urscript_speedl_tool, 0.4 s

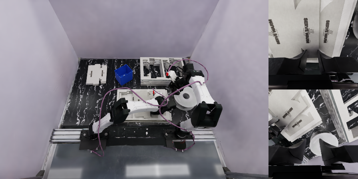R 309 788 478, -40 89 24, 53 1 85, 55. L 173 890 355, -2 87 50, 100 0 4, 38. Camera 956, 1 85 52, 100 -2 0

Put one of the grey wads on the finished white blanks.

speedl(in_tool([0.000, 0.000, 0.000, 0.00, 0.00, 0.00]), a=5) # right
rq_move(99) # right
speedl(in_tool([0.043, 0.003, -0.081, 0.00, 0.12, 0.00]), a=5) # left
rq_move(255) # left
